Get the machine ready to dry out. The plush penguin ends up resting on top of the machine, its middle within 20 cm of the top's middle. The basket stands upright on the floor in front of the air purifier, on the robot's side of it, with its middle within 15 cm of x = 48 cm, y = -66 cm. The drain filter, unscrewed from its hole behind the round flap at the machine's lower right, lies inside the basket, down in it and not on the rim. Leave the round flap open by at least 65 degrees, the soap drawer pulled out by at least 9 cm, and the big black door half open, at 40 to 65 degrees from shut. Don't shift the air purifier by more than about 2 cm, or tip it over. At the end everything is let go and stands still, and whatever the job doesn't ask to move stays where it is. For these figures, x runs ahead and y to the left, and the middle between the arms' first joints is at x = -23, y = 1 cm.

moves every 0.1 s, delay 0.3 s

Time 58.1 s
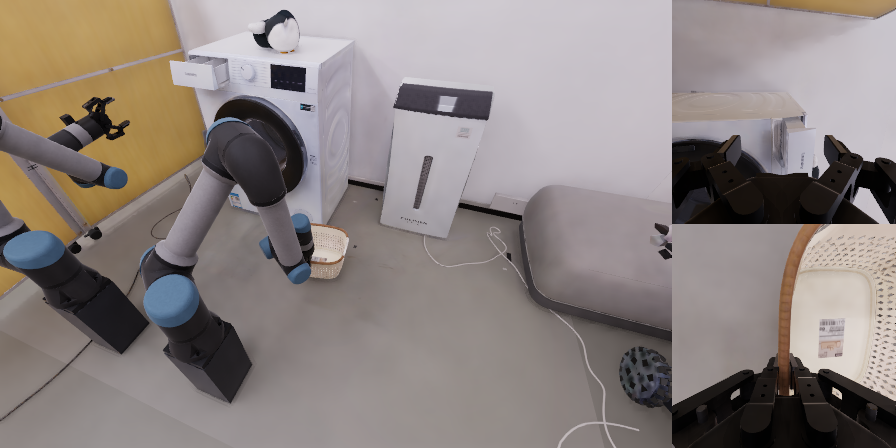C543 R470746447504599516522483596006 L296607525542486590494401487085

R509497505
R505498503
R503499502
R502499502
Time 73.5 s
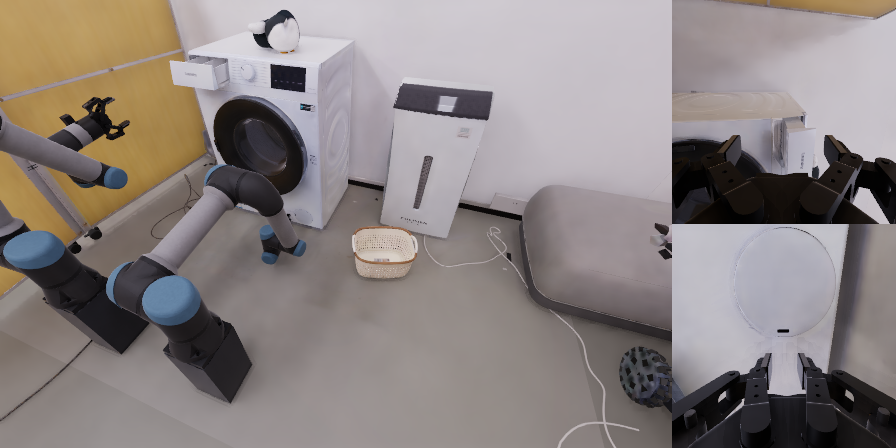C543 R436764544521500598500600500028 L296607525542486590494401487085

R510501505
R512501500
R515501496
R512501494
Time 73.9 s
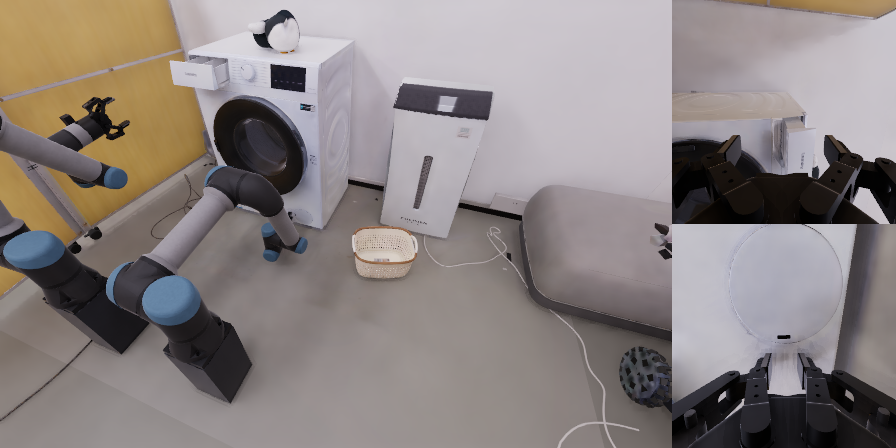C543 R437764548521499598500600501028 L296607525542486590494401487085

R508501493
R504501493
R503500492
R503500490
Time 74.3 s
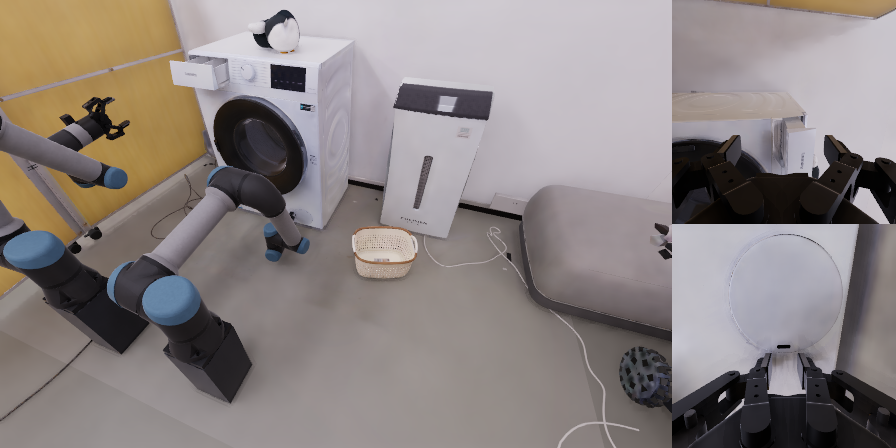C543 R440764548521499598500600501028 L296607525542486590494401487085

R503499488
R502498487
R502498486
R502498484
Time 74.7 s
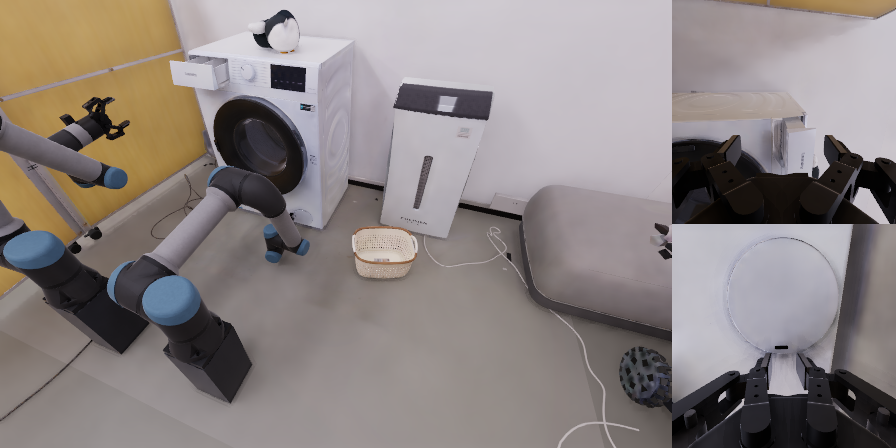C543 R439764546521500598500600500028 L296607525542486590494401487085

R503498482
R503498481
R503498480
R505498479
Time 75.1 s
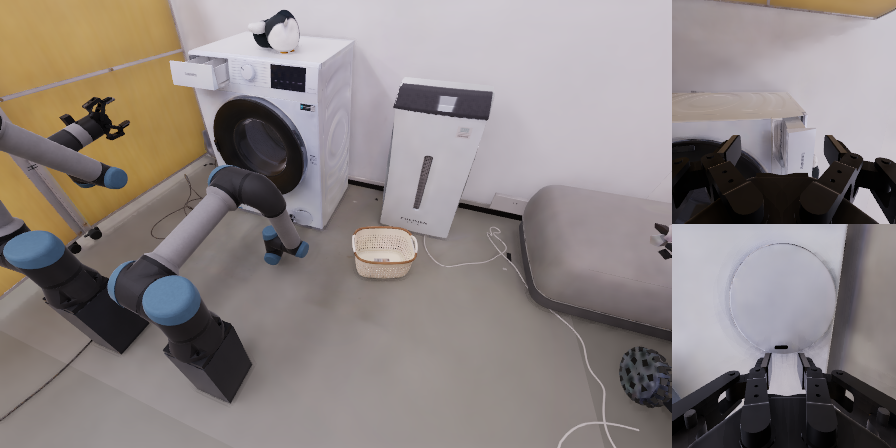C543 R439765543521500598500600501028 L296607525542486590494401487085

R506498479
R507498479
R507498479
R501498485
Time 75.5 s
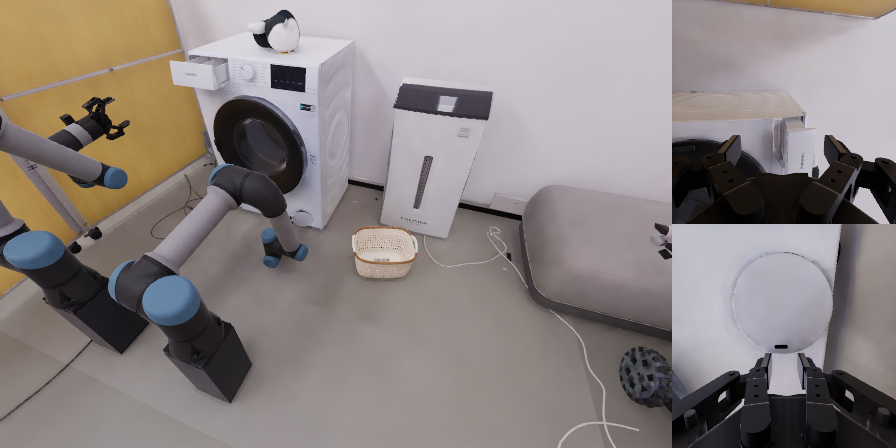C543 R438765538521499598500600501028 L296607525542486590494401487085

R494498491
R494498496
R497497504
R501497511
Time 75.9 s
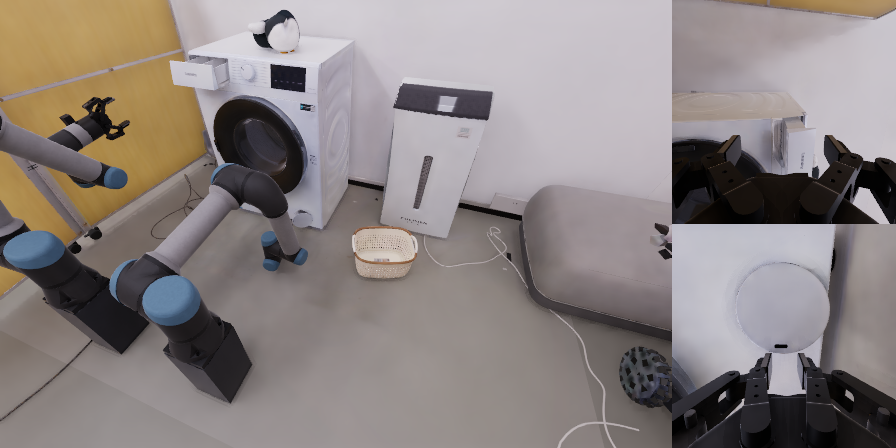C543 R439765533521500598500600500028 L296607525542486590494401487085

R504496516
R508497510
R511498502
R513499493
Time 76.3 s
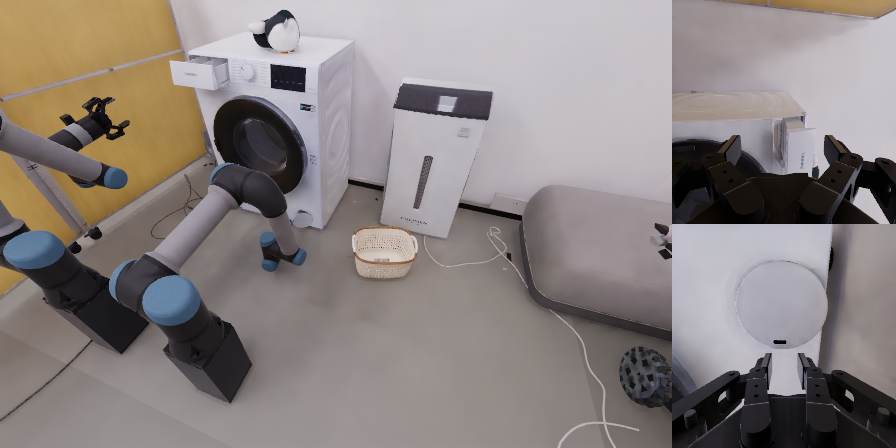C543 R438765533521500598500600500028 L296607525542486590494401487085

R514500487
R516499483
R517498481
R517498480
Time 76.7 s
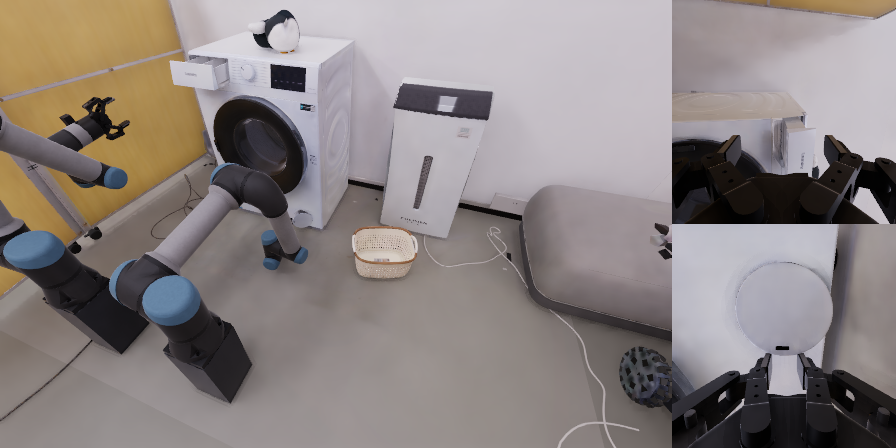C543 R439764535521500598500600500028 L296607525542486590494401487085

R518497479
R516497483
R516496484
R517496485
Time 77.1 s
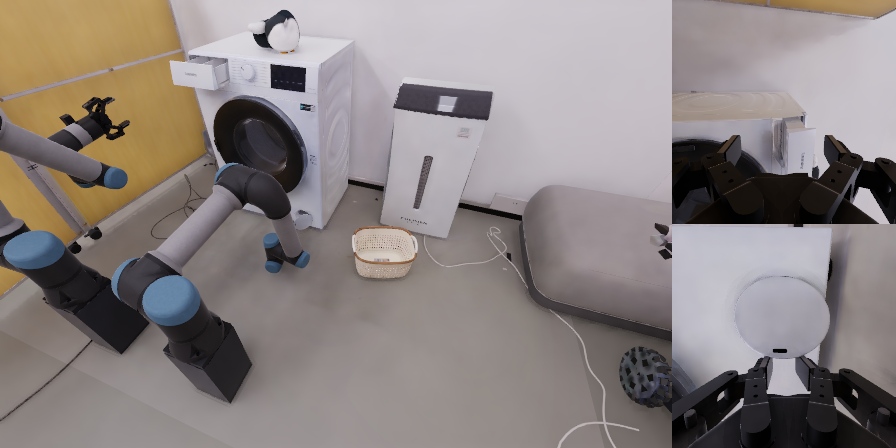C543 R442765530521500598500600500028 L296607525542486590494401487085

R518496485
R519496485
R520496484
R517496488
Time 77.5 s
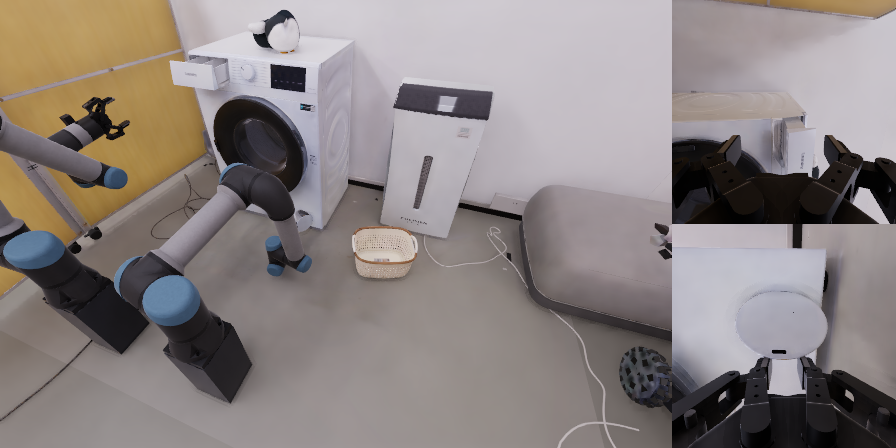C543 R446765526521500598500600500028 L296607525542486590494401487085

R517496489
R518496489
R520496489
R522496489
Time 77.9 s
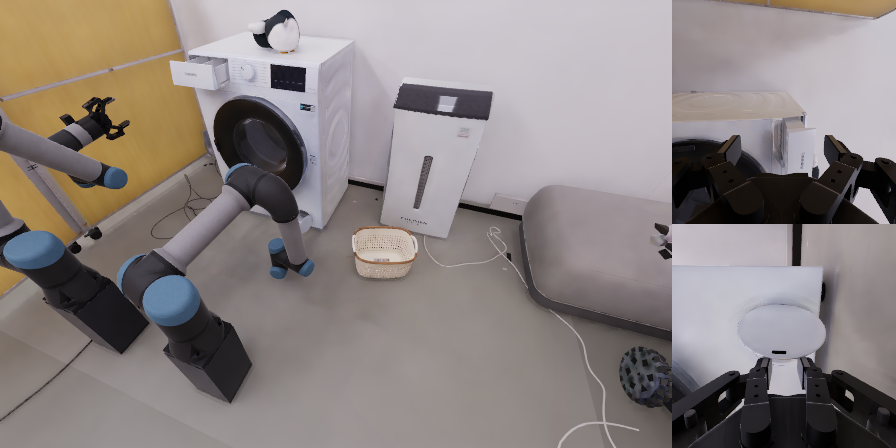C543 R449765522521500598500600500028 L296607525542486590494401487085

R520496490
R521496490
R522496491
R523496491
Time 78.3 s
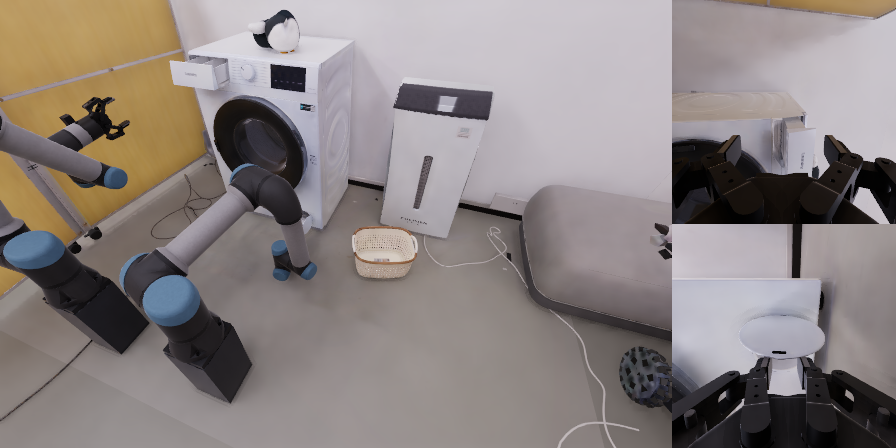C543 R453765520521500598500600500028 L296607525542486590494401487085

R524496491
R517496499500501500500
R509496507500502500500
R502496514500503500500
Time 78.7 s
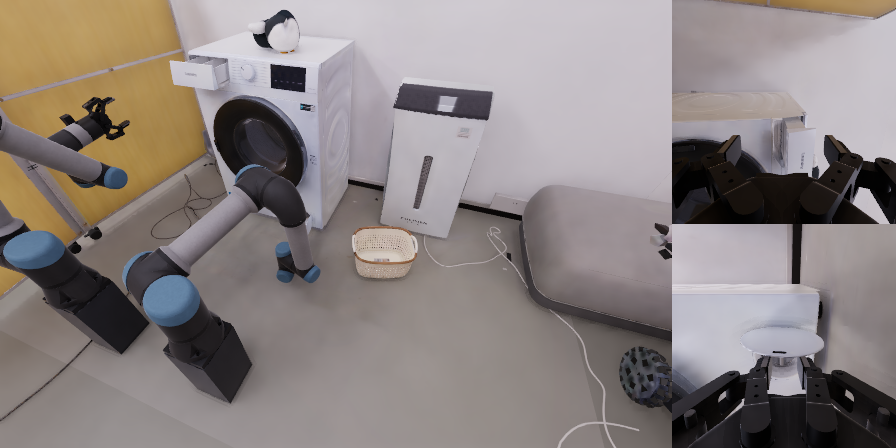C543 R458765517521500598500600500028 L296607525542486590494401487085

R497496519500504500500
R494496522500504499500
R494496520500504499500
R493496520500504499500
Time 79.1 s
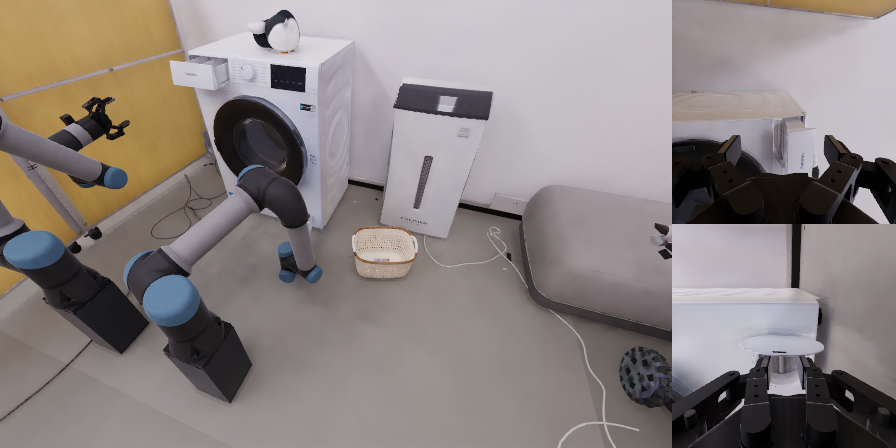C543 R461765517523500597500600500028 L296607525542486590494401487085

R492497521500504500500
R492497521500504500500
R491498521500503500500
R491498519500503500500
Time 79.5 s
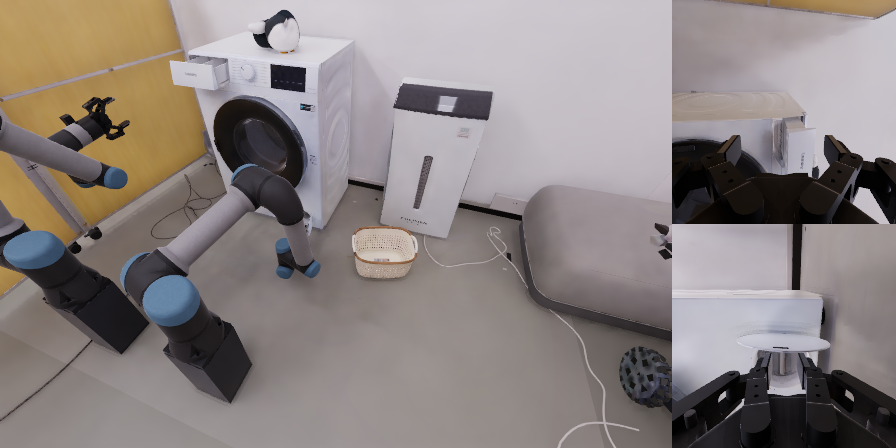C543 R459764522526500597500600500028 L296607525542486590494401487085

R492499518
R493500515500503500500
R493500514
R494500512
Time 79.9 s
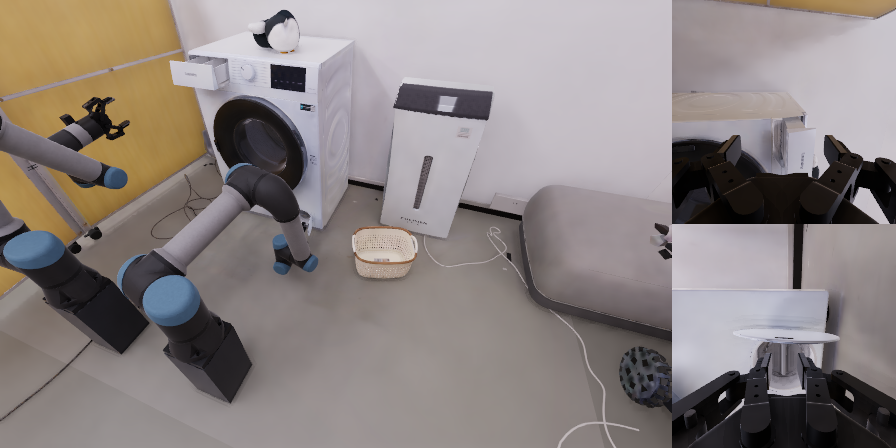C543 R458764526528500596500600500028 L296607525542486590494401487085

R494501511500502500500
R494501510
R495501510
R495501509500502500500
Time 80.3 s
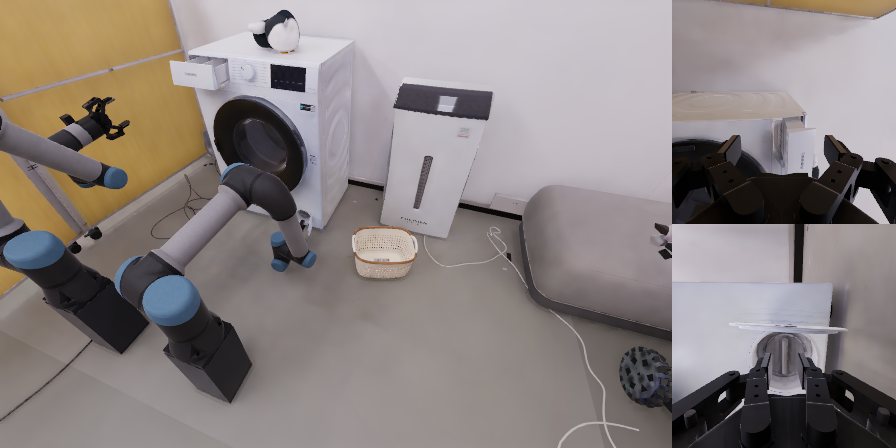C543 R456764530530500595500600500028 L296607525542486590494401487085

R496501508
R496501507
R496501506
R496501506
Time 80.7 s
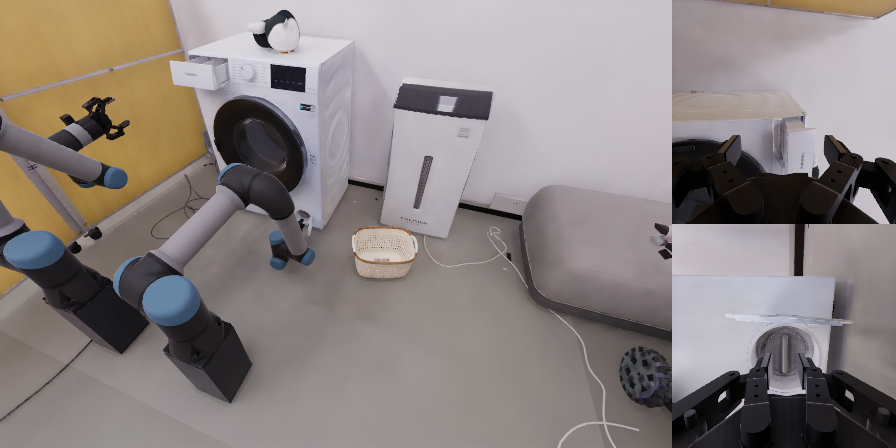C543 R455764533531500595500600500028 L296607525542486590494401487085

R497501505500501500500
R497501505
R497501504
R497501504
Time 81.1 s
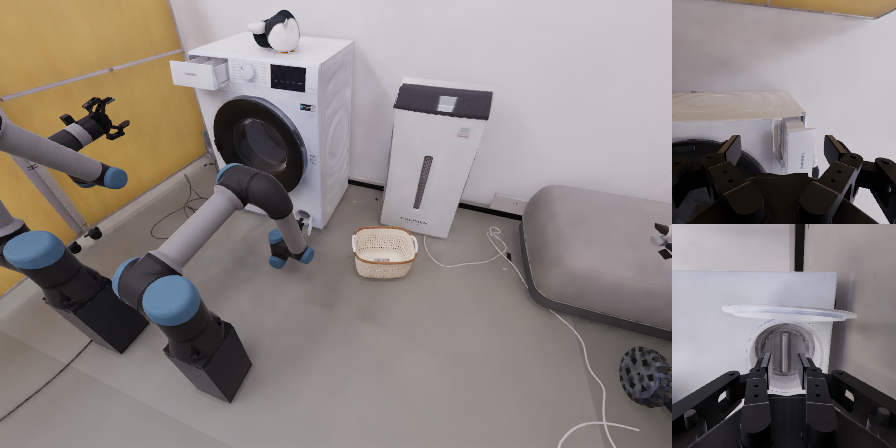C543 R454764534533500595500600500028 L296607525542486590494401487085

R497501504500501501500
R497501504
R498501504
R498501504
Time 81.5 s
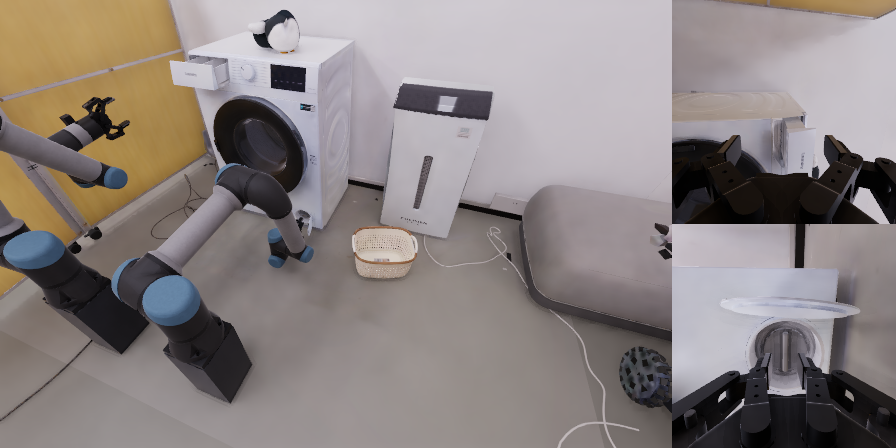C543 R454764535533499594501600500028 L296607525542486590494401487085

R498501504500501500500
R497501504
R497501504
R498501503
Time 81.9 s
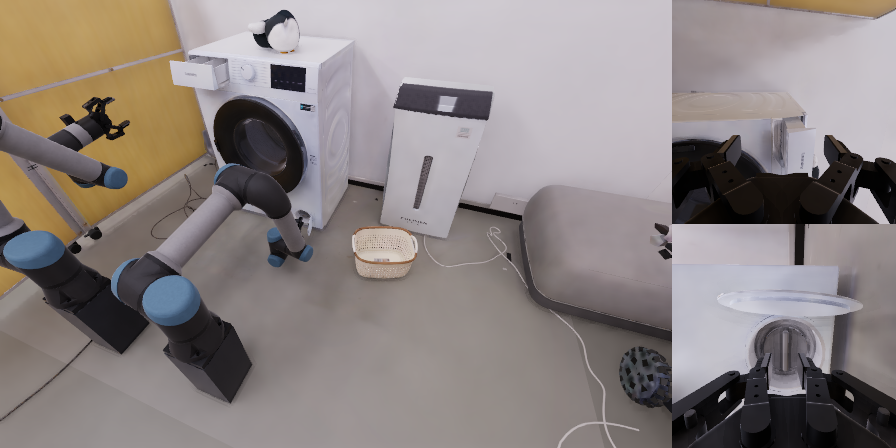C543 R453763536534500594500600500028 L296607525542486590494401487085

R498501502
R499501501
hold
hold
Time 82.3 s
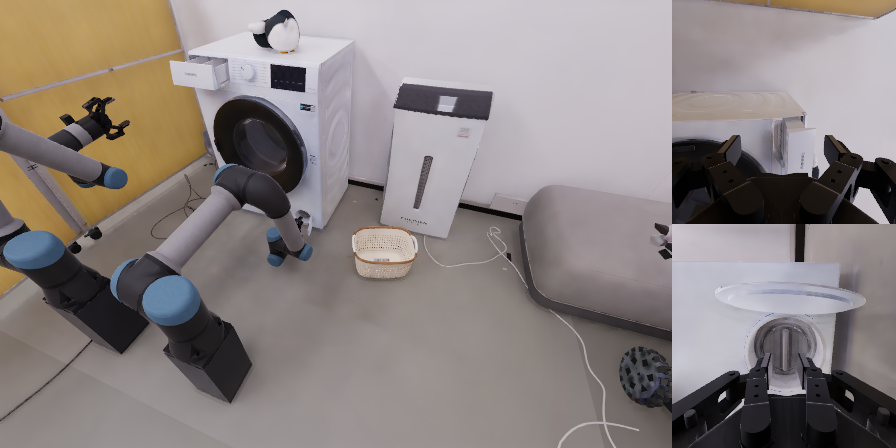C543 R453763537534499594500600501028 L296607525542486590494401487085

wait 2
R502500505
R504500511
R507500516
R506500514
R507500516
R507500517
R506500515
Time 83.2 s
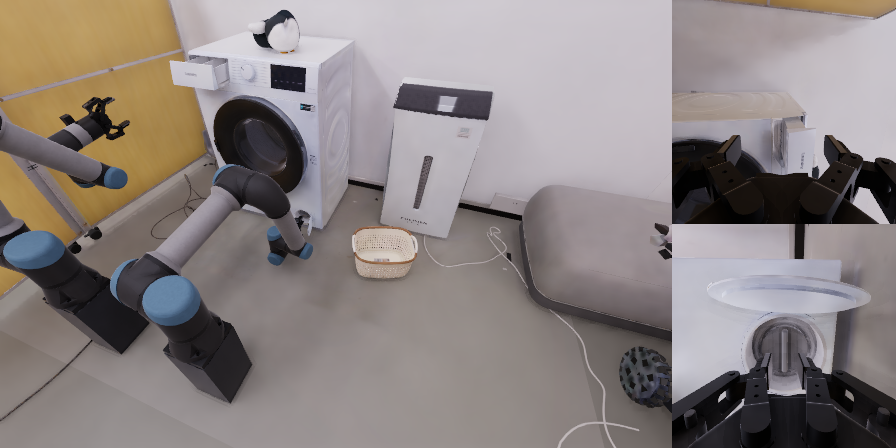C543 R453764540534500594500600500028 L296607525542486590494401487085

R506500517
R507500518
R505500515
R504500510
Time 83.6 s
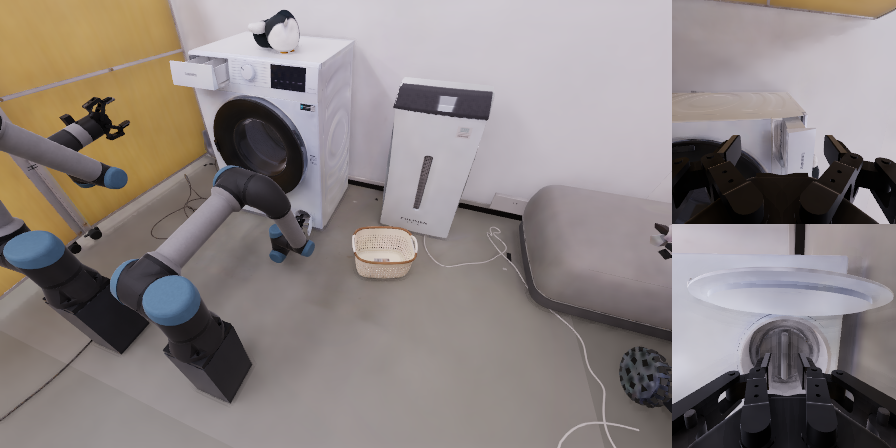C543 R455764543534500594500600500028 L296607525542486590494401487085

R502500506
R501499503
R501499501500501500472
R501499501500501500472
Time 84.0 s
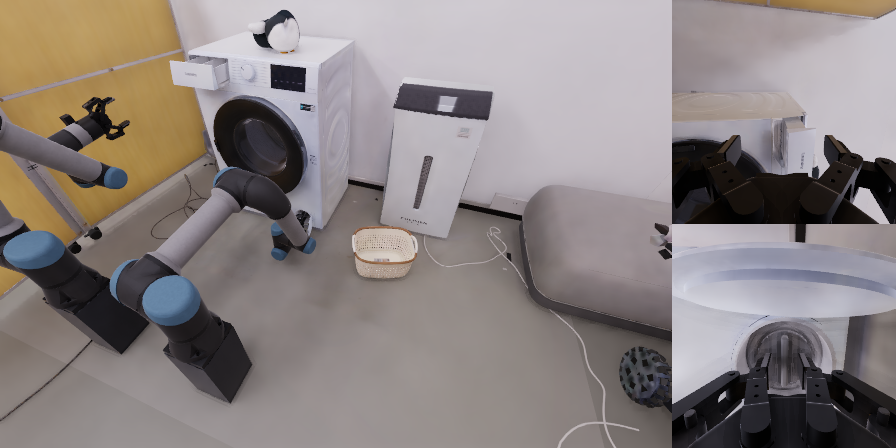C543 R456764547534500594500600500028 L296607525542486590494401487085

R501500500500500500472
hold
R500500500500500500481
R500499500500500500492
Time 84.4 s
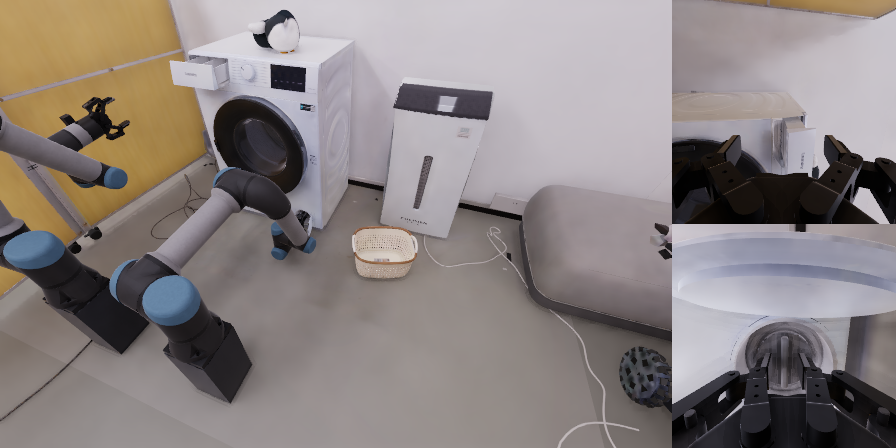C543 R456764547535500594500600500023 L296607525542486590494401487085

R500499500500500500492
R500499500500500500492
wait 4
R500499500492500479492
R500499500485500459492
R500499500478500439492
R500499500473500427492
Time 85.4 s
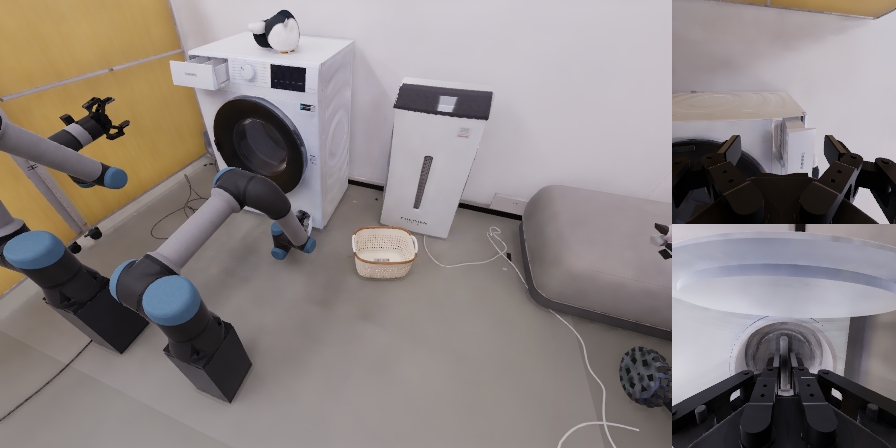C543 R456764547535500594501600500008 L296607525542486590494401487085

R500499500471500420492
R500500500469500417492
R500500500469500415492
R500500500468500414492
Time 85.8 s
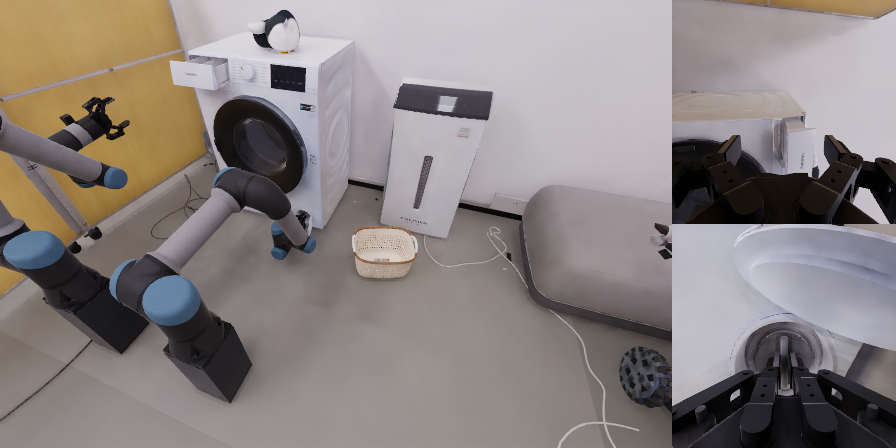C543 R456764547535500594543589484008 L296607525542486590494401487085

R498500494475500433492
R496500489483500453492
R495500483489500471492
R493500480494500485492
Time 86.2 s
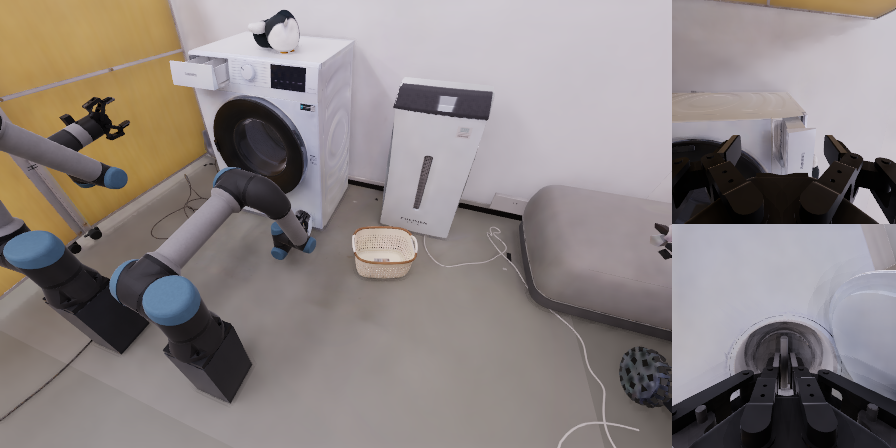C543 R456764547535500594587538468008 L296607525542486590494401487085

R493500478497500493492
R492500477499500497492
R493499477
R493498477
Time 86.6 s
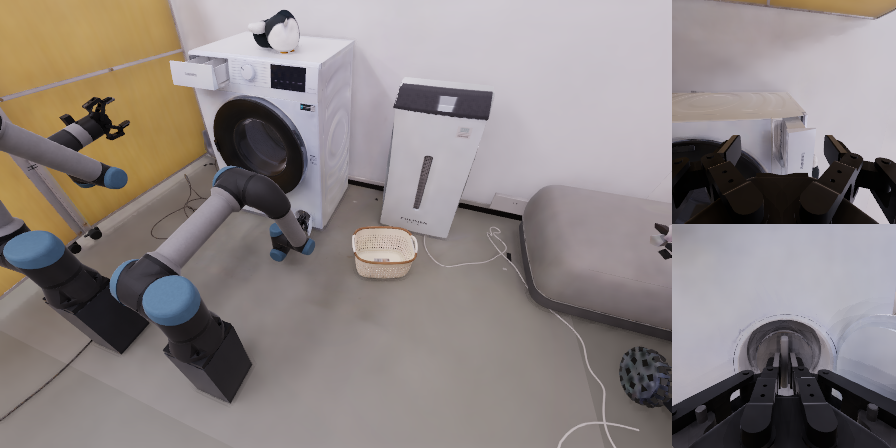C543 R455764544534500594594506466008 L296607525542486590494401487085

R494498479
R495498479
R495498479
R495497479
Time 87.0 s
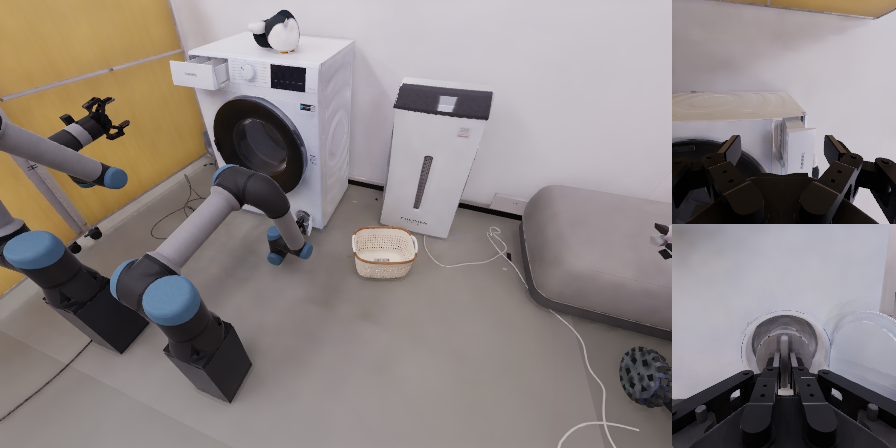C543 R453764539534501594594504466008 L296607525542486590494401487085

R494497478
R494497479
R494497479
R495497481
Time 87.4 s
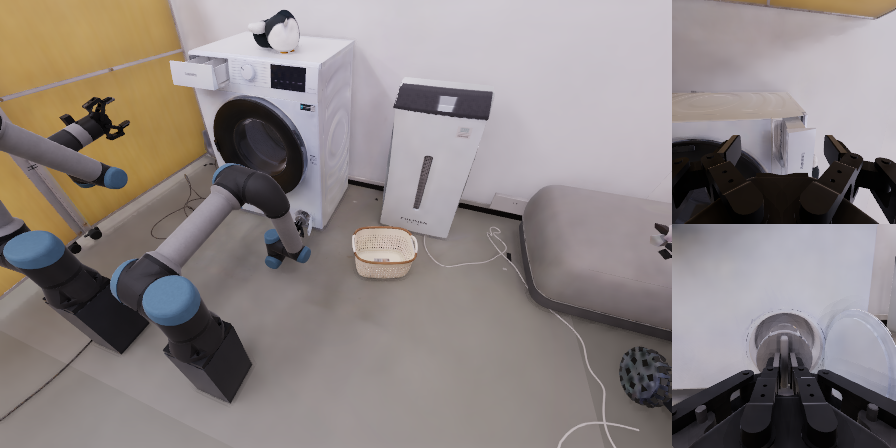C543 R451764533534501594594504466008 L296607525542486590494401487085

R497498485
R497494485
R497490486
R497486485
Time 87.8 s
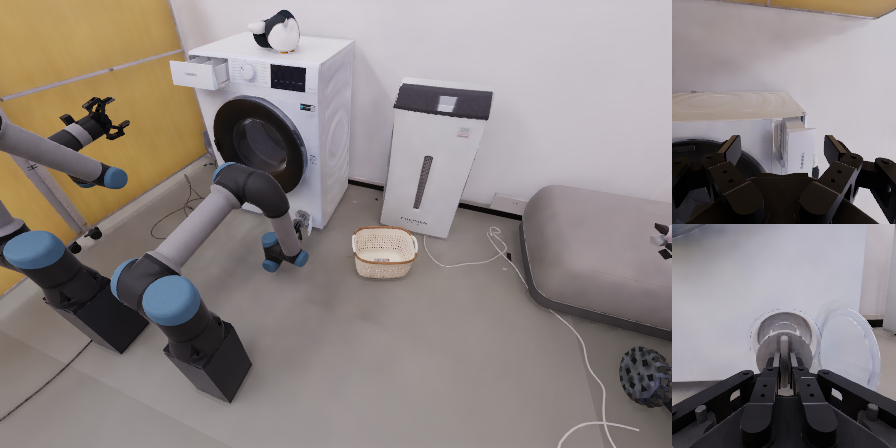C543 R449764528534501594594504466008 L296607525542486590494401487085

R496483484
R496482484
R496481483
R498485487
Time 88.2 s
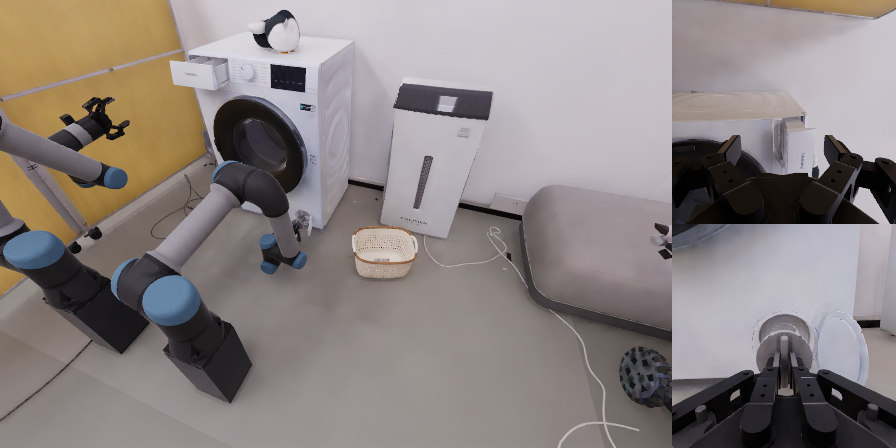C543 R448762525534501594594504466008 L296607525542486590494401487085

R499489491
R501493495
R501495498
R502497499
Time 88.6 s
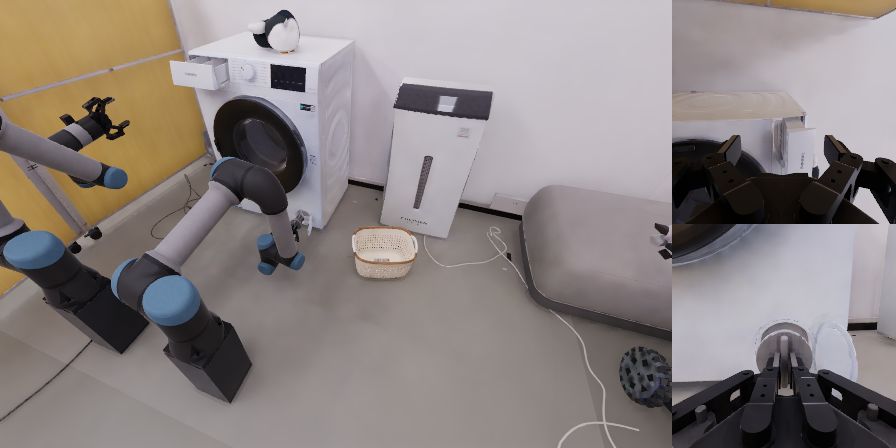C543 R446759521534501594594504466008 L296607525542486590494401487085

R502499501
R501500501
hold
hold
